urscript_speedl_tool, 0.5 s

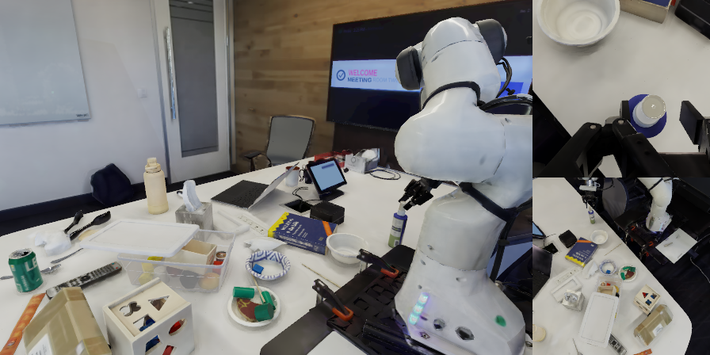R 539 451 1010, -59 80 6, 8 -1 100, 50. Camera 635, 1 33 94, 100 -3 0

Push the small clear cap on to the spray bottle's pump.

speedl(in_tool([0.075, 0.000, -0.104, 0.00, 0.00, 0.00]), a=5)
rq_move(51)
